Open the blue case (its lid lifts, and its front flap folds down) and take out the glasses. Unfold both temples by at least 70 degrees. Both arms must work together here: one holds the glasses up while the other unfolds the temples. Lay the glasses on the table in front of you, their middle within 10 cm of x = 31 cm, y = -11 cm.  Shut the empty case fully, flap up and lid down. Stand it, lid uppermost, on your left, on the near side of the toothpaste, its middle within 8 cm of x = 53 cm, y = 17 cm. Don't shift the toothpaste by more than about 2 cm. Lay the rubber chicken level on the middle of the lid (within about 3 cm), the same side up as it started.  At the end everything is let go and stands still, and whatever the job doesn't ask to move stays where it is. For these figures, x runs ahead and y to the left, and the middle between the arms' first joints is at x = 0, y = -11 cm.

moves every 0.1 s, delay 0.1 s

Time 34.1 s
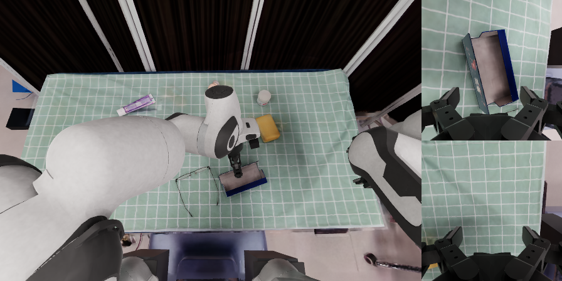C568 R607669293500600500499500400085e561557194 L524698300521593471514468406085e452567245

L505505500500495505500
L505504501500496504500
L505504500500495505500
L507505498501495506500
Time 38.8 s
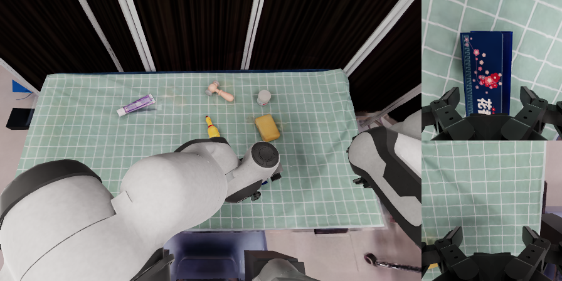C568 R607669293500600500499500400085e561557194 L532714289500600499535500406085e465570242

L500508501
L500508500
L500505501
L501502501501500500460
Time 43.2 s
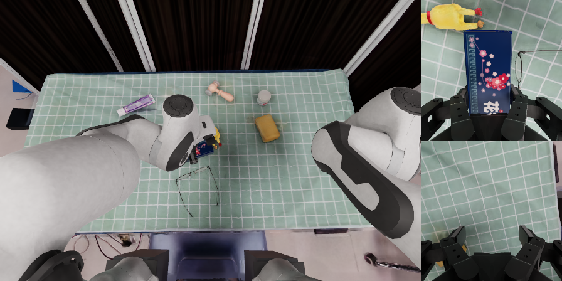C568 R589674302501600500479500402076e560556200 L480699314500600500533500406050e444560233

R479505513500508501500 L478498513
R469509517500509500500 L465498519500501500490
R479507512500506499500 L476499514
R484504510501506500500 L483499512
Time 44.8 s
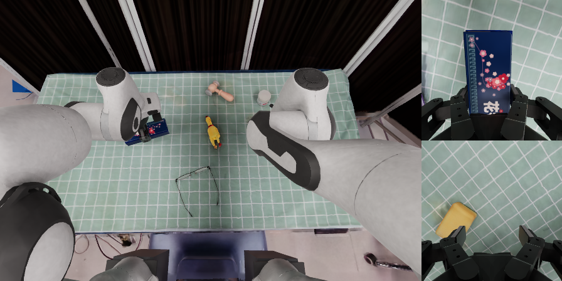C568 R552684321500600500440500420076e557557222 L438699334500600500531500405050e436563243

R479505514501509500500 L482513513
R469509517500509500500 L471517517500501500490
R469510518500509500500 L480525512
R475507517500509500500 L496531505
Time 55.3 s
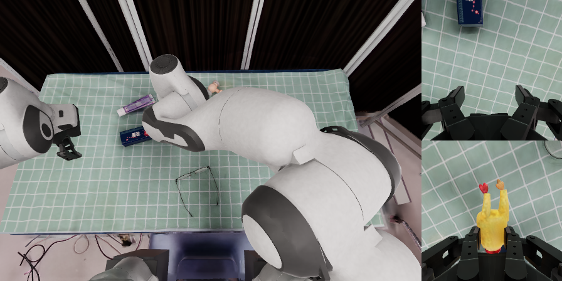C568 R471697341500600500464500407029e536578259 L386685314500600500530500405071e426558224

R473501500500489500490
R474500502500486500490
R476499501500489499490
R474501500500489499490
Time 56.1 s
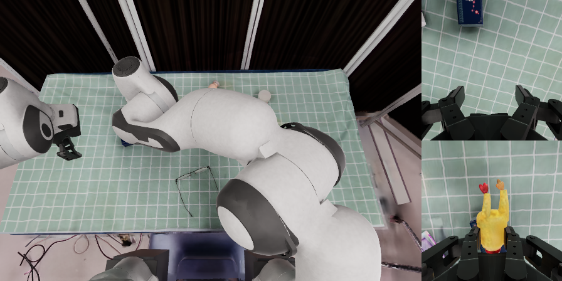C568 R449698340500600500498500400029e528587264 L386685314500600500530500405071e426558224

R476500501500489500490
R475501501500489500490
R476500502500486500490
R476500501500489500490
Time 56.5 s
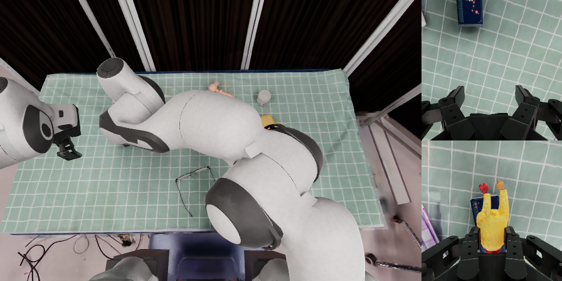C568 R438699340500600500519500402029e523593266 L386685314500600500530500405071e426558224

R486509501500495499490
R497514502
R499516503500498500490
R496512502
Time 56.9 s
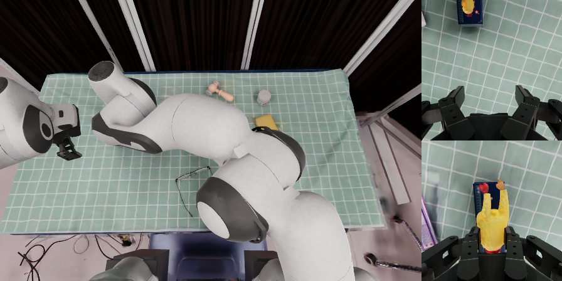C568 R433703340500600499527499404029e519599268 L386685314500600500530500405071e426558224

R496507501
R498506502501499499490
R498506502
R499503502
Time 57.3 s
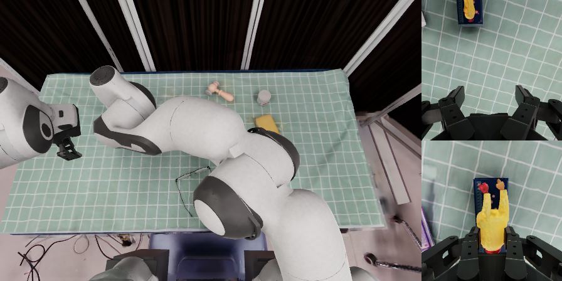C568 R431707340500600499529499404029e518602269 L386685314500600500530500405071e426558224

R500503502
R501503502
R500505501
R500504501
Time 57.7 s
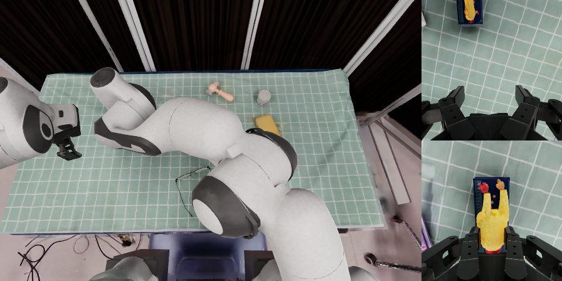C568 R431709340501600500529499404029e517603269 L386685314500600500530500405071e426558224

hold
hold
hold
hold
hold
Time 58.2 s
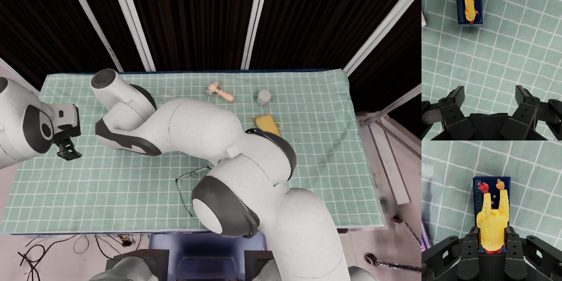C568 R431710340501600500529500404029e517604269 L386685314500600500530500405071e426558224

hold
hold
R500500500500500500525
R500500500500500500525
R500500500500500500525
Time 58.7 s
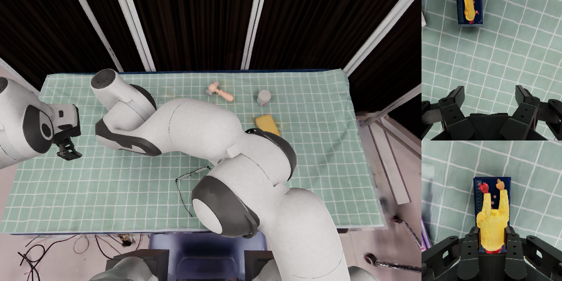C568 R431710340501600500529500404033e517604269 L386685314500600500530500405071e426558224

R500500500500500500517
R500500500500500500509
hold
hold
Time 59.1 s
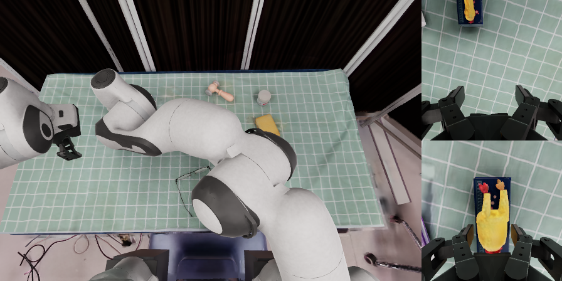C568 R431710340501600500529500404054e517603269 L386685314500600500530500405071e426558224

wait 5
R500479500
R500458500
R499443498
R497446496
R494454497
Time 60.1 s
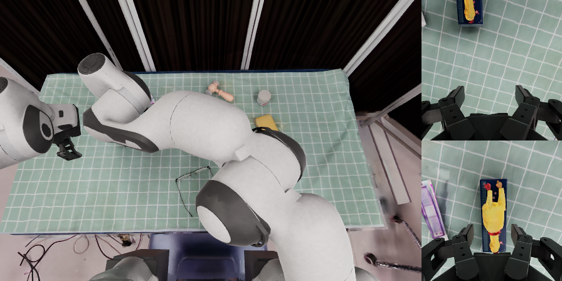C568 R430692340501600501529501404054e519597266 L386685314500600500530500405071e426558224

R494454498
R497470498
R499491497
R500508499
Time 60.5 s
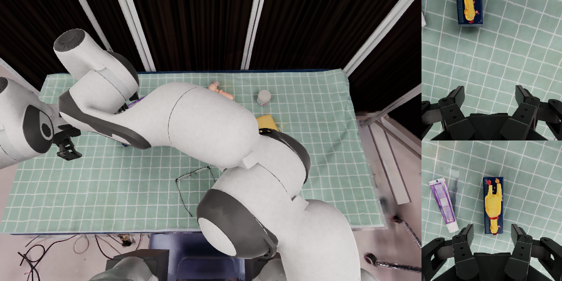C568 R429677340501600501529500404054e519593263 L386685314500600500530500405071e426558224

R500504501
R500497500
R500497499
hold
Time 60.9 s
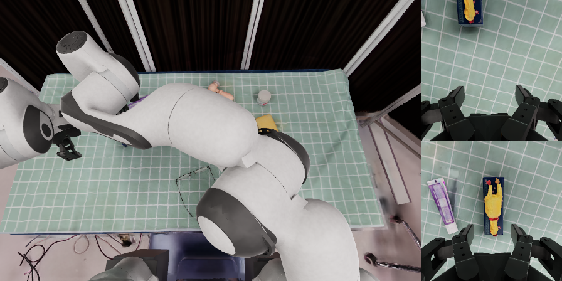C568 R429678340501600500529500404054e519593264 L386685314500600500530500405071e426558224

hold
hold
hold
hold
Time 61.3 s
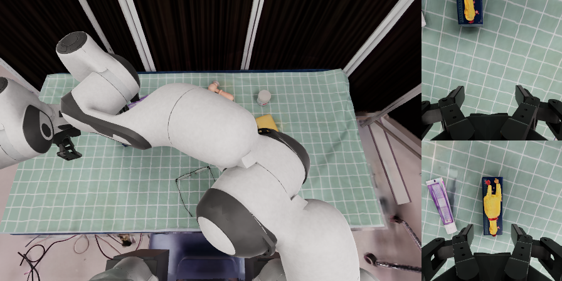C568 R429678340501600500529500404054e519593264 L386685314500600500530500405071e426558224

hold
hold
hold
hold
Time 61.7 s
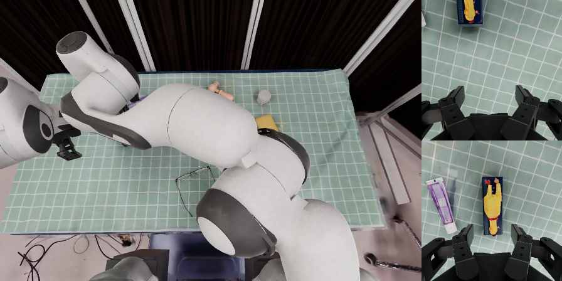C568 R429678340501600500529500404054e519593264 L386685314500600500530500405071e426558224

hold
hold
hold
hold
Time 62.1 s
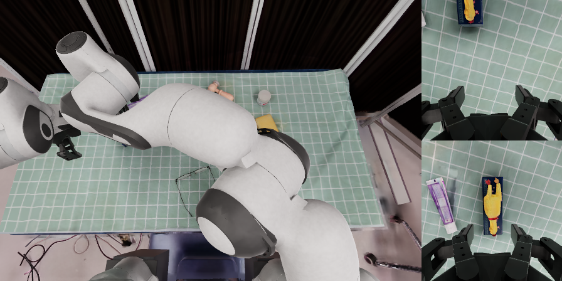C568 R429678340501600500529500404054e519593264 L386685314500600500530500405071e426558224

hold
hold
hold
hold
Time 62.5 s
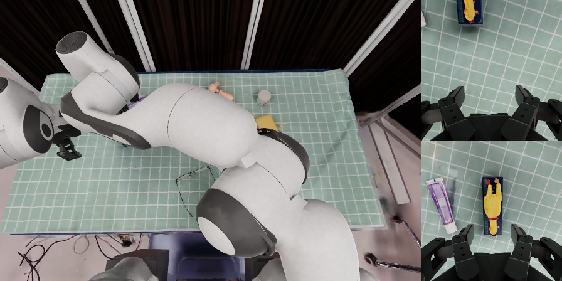C568 R428678340501600500529500404054e519593264 L386685314500600500530500405071e426558224

done
